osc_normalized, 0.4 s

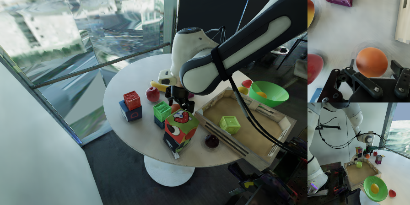R 590 180 37, -2 1 -100, -100 -5 2, 87. Camera 316 489 505, 59 -39 -71, -57 -82 -2

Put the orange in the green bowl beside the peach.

[0.002, 0.002, -0.027, 0.000, 0.000, 0.000, -0.99]
